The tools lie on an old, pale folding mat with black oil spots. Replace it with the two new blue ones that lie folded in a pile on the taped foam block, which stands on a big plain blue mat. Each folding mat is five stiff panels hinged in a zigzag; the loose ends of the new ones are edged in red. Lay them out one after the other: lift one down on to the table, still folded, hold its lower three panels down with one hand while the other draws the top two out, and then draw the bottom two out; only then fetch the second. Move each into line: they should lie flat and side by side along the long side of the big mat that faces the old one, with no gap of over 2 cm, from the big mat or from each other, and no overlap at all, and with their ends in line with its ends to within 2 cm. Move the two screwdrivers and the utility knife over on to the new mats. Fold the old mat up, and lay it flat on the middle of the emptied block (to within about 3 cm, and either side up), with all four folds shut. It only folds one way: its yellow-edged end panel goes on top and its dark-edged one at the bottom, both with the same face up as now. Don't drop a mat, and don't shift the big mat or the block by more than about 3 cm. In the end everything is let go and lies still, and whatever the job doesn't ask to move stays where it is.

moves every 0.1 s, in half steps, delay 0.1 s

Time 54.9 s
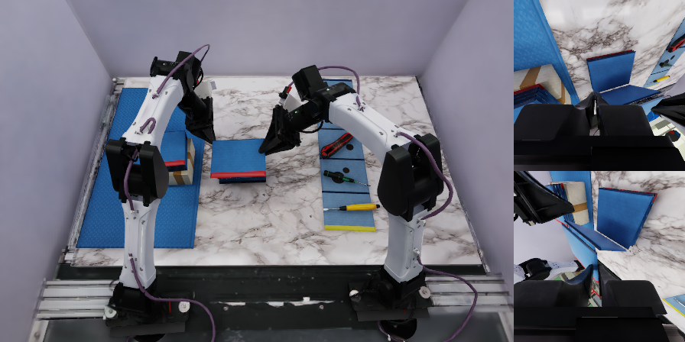C560 R505673367427568500568573500009 L469685384536593508593464497000

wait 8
L514528504
L526554508
L535578509
L543586506
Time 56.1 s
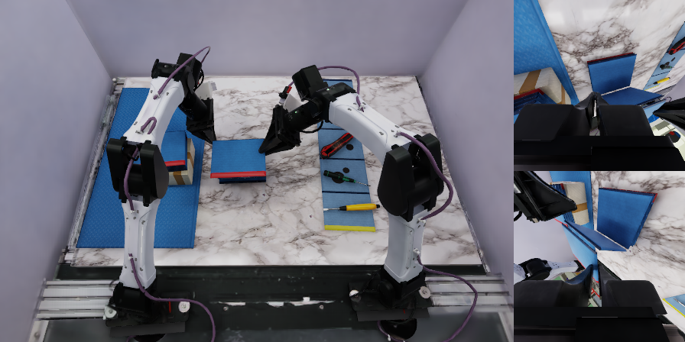C560 R505673367427568500568573500009 L470688385536593508593464497000

L543580508
L535576509
L524576508
L517578505
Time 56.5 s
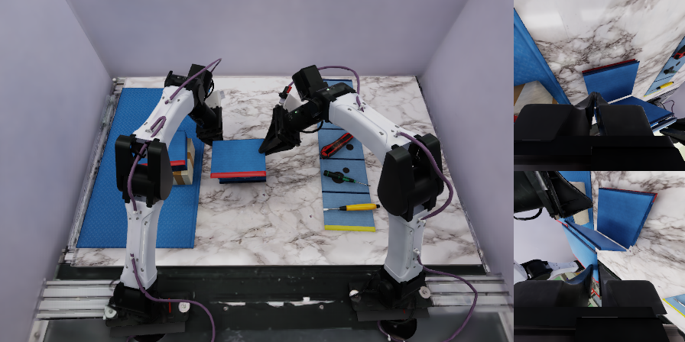C560 R505673367427568500568573500009 L475697386537592509593463496000

R499494490 L511568500
R498488477 L509554495496500506500
R499476449 L508538493
R501464425 L507530491
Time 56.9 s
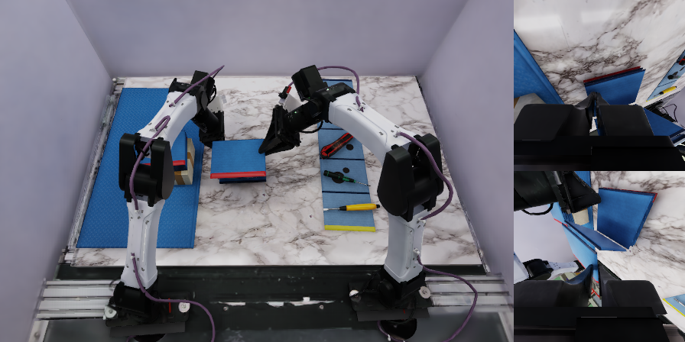C560 R505673367427568500568573500009 L476703387537592510593463497000

R502458427 L505530490495500504500
R501458425 L504530488495500504500
R500474422 L504530488495500504500
R500492428 L502526487495502504500
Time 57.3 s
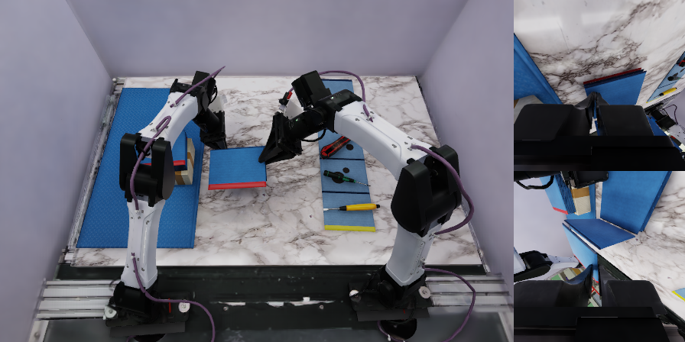C560 R505668356427569500569573501009 L476704387537592511593463497000

R498504424 L502520489495502504500
R499504430502502506492 L503518490
R500502441505502507492 L503516490
R499510439505502507492 L503514490
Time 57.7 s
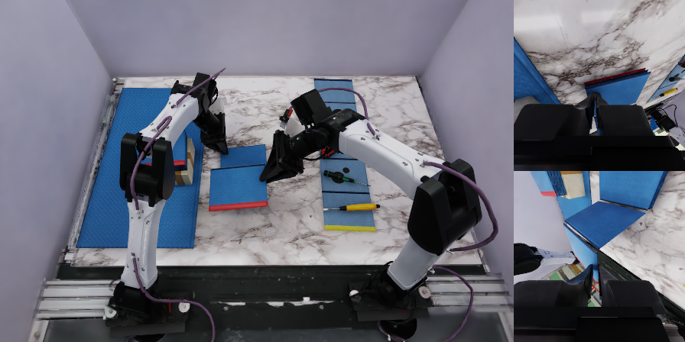C560 R506671343429570498570571499009 L477704387537592510593463498000

R497520437505502507492 L500514494
R499522443503502508492 L498514494
R499536443503500508492 L498512494
R499546449503500508492 L498512494
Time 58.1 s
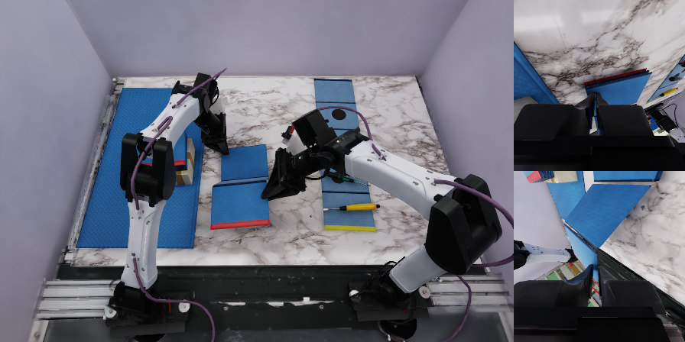C560 R507676334429571499571571499009 L477705387537592510593463497000

R499544456503500508492 L498512494
R498556458502500506492 L498512494
R495562463505500507492 L498512494
R496558470506500506492 L498512494
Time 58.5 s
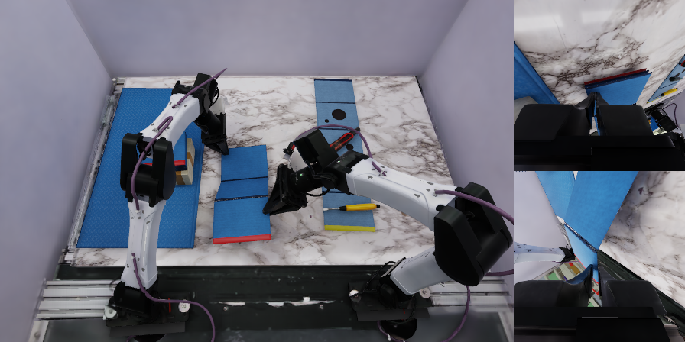C560 R508684327429570498570571497009 L477705387537592510593463497000

R496566476506500506492 L498512494
R494568483507500508492 L498512494
R495564487507498508492 L498512494
R493572487506498506492 L498512494
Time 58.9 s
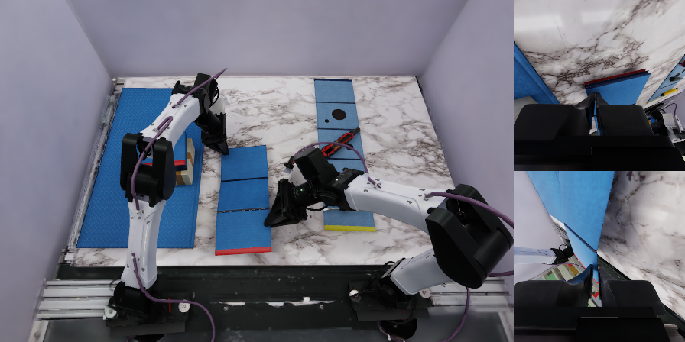C560 R508694322428569500569572498009 L477705387537592510593463497000

R494578489504498505492 L498512494
R492578490504498505492 L498512494
R493570492504496505492 L498512494
R493548492504496505514 L498512494
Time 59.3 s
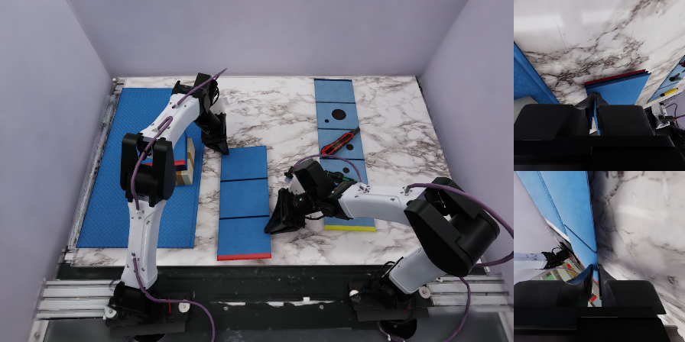C560 R509704322428570500570572497009 L477705387537592510593463497000

R494532489504494505500 L498512494
R498520488504496505513 L498512494
R503516490 L494512494
R518510490 L494510494
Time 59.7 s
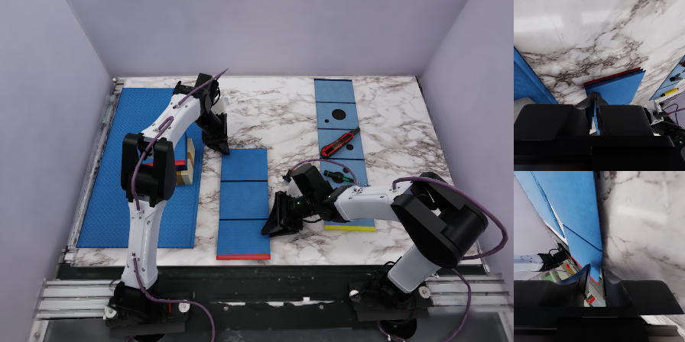C560 R508707322427569501569573498021 L478705387537592510593464497000

R526506491 L494510494
R532504489 L494510494
R534500488 L495510493
R533498484 L495510493
